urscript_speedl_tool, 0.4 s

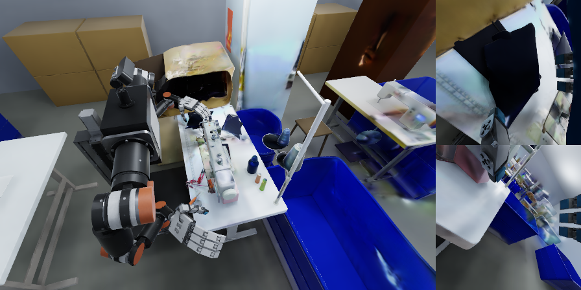R -46 931 320, 70 67 22, -35 5 94, 142, tips -102 -34 150, -164 -201 127, -134 -218 125, -105 -237 123. L -206 986 1173, 6 100 3, 100 -6 6, 140, tips -104 36 147, -155 201 129, -124 216 129, -92 230 129. Camera 1038, 0 74 67, 100 0 0

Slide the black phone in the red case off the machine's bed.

speedl(in_tool([0.046, 0.197, -0.037, -0.35, 0.45, -0.92]), a=5) # right
rq_move(1) # right
set_thumb([0.000, 0.000, 0.000]) # right
set_index([0.000, 0.000, 0.000]) # right
set_middle([0.000, 0.000, 0.000]) # right
set_ring([0.000, 0.000, 0.000]) # right
speedl(in_tool([0.053, 0.246, 0.015, 0.08, 0.24, -0.17]), a=5) # left
rq_move(5) # left
set_thumb([0.000, 0.000, 0.000]) # left
set_index([0.000, 0.000, 0.000]) # left
set_middle([0.000, 0.000, 0.000]) # left
set_ring([0.000, 0.000, 0.000]) # left
